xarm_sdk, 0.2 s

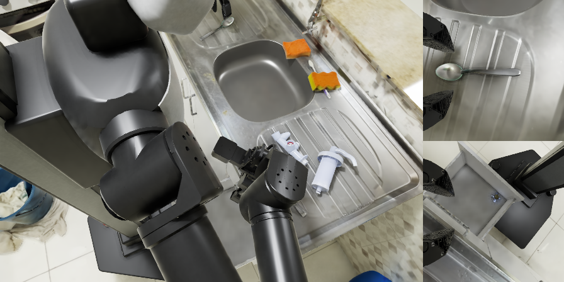R 200 -178 36, -14 21 -97, 76 65 3, 52. L 451 496 69, 17 5 -98, -26 96 0, 59. Camera 23 -383 819, 19 43 -89, 91 -40 0
right.set_servo_cartesian([200.3, -177.9, 35.9, 178.1, -14.4, 130.8])
right.set_gripper_position(476)
left.set_servo_cartesian([450.9, 495.8, 68.5, 179.9, 10.2, -164.8])
left.set_gripper_position(547)

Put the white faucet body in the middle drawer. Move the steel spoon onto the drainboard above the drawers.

right.set_servo_cartesian([265.8, -171.5, 64.2, 176.3, -9.6, 123.9])
right.set_gripper_position(483)
left.set_servo_cartesian([451.1, 495.7, 68.4, 179.9, 10.2, -164.8])
left.set_gripper_position(550)
